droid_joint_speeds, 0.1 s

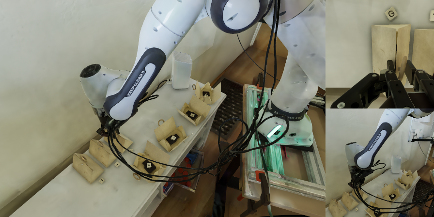R joints 12 51 5 -94 -6 142 41, 636 197 81, -2 0 -100, 34 94 -1, 23. Camera 298 571 764, 19 -64 -75, -96 -29 0

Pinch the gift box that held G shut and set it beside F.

[0.00, 0.00, 0.00, 0.01, 0.00, 0.00, 0.00, 1.00]
